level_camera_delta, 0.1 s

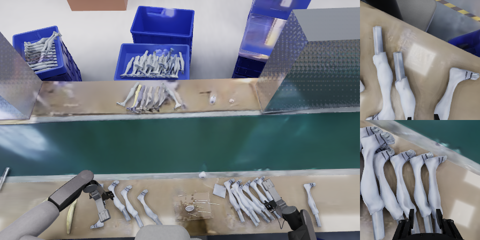R 474 1189 191, 6 92 39, 90 -21 37, 38. L -376 1227 195, 8 99 -13, -88 1 -48, 40. Camera 1309, 1 87 49, 100 -1 0

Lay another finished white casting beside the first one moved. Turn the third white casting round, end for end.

R438502489499489502501 L512500506500490501501
